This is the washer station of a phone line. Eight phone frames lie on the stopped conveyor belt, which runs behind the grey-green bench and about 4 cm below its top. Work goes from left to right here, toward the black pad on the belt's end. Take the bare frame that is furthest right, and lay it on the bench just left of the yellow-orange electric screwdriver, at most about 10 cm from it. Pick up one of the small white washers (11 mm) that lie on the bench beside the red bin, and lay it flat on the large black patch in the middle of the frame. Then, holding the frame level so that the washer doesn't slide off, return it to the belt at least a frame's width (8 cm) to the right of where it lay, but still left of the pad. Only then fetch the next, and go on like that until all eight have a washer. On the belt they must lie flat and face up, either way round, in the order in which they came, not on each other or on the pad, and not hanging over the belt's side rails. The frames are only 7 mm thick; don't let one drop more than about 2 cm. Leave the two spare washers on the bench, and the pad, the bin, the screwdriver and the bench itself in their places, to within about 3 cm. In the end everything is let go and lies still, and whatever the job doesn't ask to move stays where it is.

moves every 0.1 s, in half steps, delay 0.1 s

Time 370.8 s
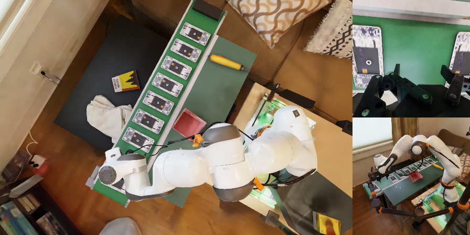C584 R440780217499600501456500410089e541652233

R453494439
R451498434
R450500431
R446500425
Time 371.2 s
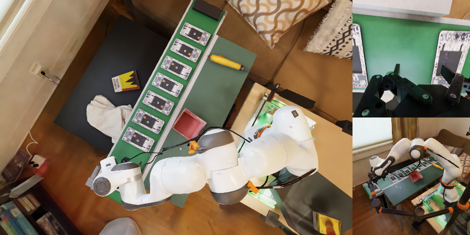C584 R435781207499600501458500409089e539659229

R453498439
R457508445497498497500
R459514455
R461516460
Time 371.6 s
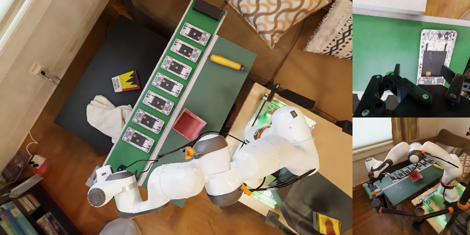C584 R431782198499600501458501409089e537667225

R464516464
R468512468
R473506472
R475500478498498499500
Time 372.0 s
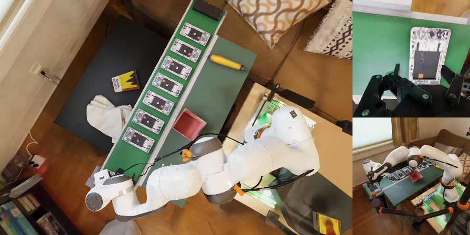C584 R428786193500600501458501409089e536675224

R480500486
R484502491
R489500495
R490500498
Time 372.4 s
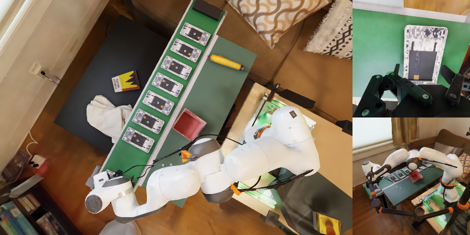C584 R426789191499600502459501409089e535681223

R492498499
R492494499
R492490499
R492486499
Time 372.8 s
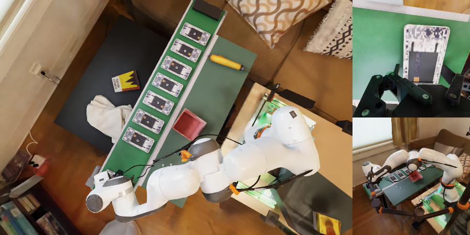C584 R426791191499600502459501409089e535683223

R494484499
R494484499
R496484500
R494486499
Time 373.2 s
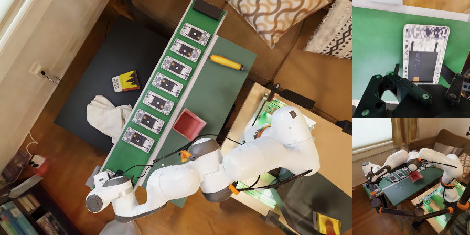C584 R426790191499600502459501409089e535684223

R496492500
R496498500
hold
hold
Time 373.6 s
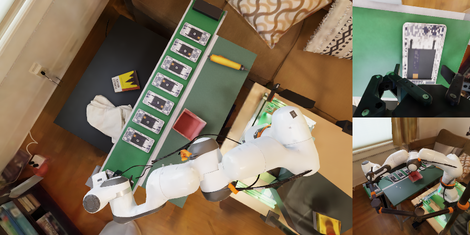C584 R425789191500600501458501409089e535685223

hold
hold
hold
hold
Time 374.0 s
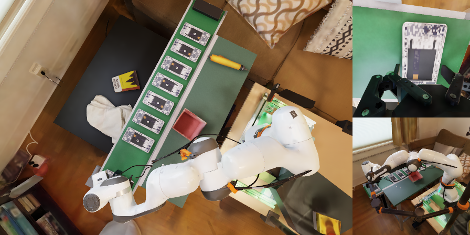C584 R425789191500600500458500409089e535686224

hold
hold
hold
hold
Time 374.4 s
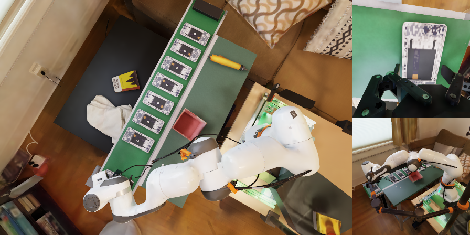C584 R425789191500600500459500409089e535686224

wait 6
R502502501
R503506499
R503510499
R503514499
R503514499
R503514499
R500512500
R500510500
R500508500
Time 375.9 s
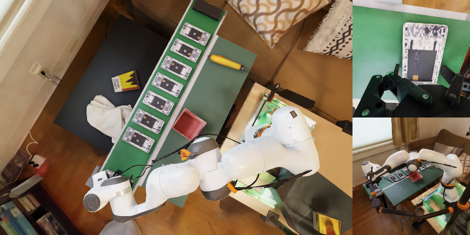C584 R425790191500600500459501409089e535686224

R500508500
R498508499
R498506499
R496504498
R496500498
R495498498
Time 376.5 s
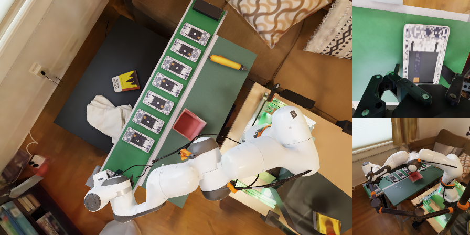C584 R426791191501600501459501409089e535686224

R494498499
R496498500
hold
hold
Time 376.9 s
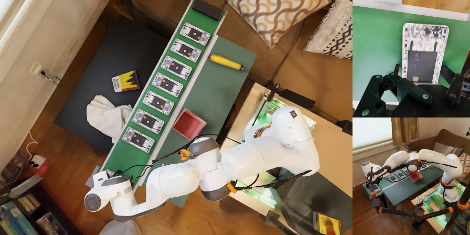C584 R426791191500600500459501409089e535686223

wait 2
R499500502500500500460
R500500500500500500460
R500500500500500500460
R500500500500500500460
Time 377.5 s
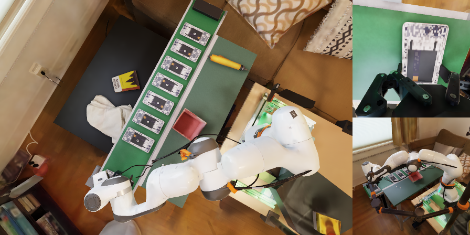C584 R425791191500600500459500409080e535686223

R500484500500500500460
R500470500500500500460
R501452498
R504436500
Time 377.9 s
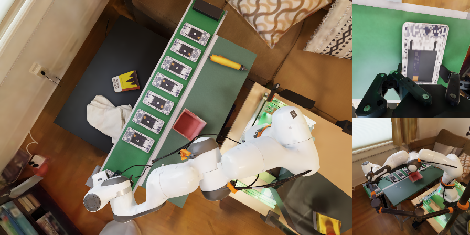C584 R425790191499600500459500409080e535685224

R526408521
R551386543
R575394563501500494490
R593406575500500491490
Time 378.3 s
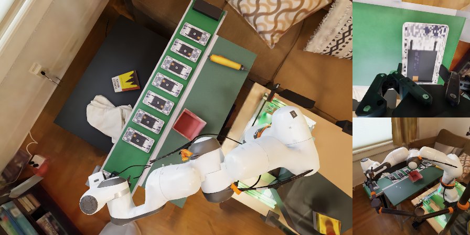C584 R423782191497600500459499409080e535680224

R609426580500498491490
R599452563499498493490
R602462560499498493490
R604466561498498495490
